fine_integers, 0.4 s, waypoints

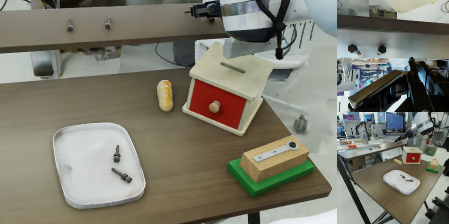R 881 -103 164, 78 34 -53, -38 92 4, 12. Camera -97 213 690, 74 -22 -63, -17 -98 15
88109,-10250,16445,-3941,21065,2685,1249

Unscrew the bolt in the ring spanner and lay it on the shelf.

88272,-10702,15258,-3992,21039,2130,0
